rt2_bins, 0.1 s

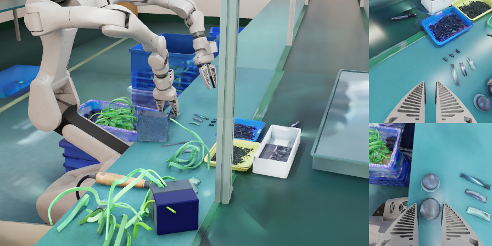R 390 193 30, 0 39 -92, 100 0 0, 60. L 546 383 126, 33 -25 -91, -61 -80 0, 25. Camera 1036 -1714 820, -27 88 -38, 96 29 0

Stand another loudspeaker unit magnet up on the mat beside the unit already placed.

0 129 128 142 128 128 128 124 128 128 128 128 128 128 200
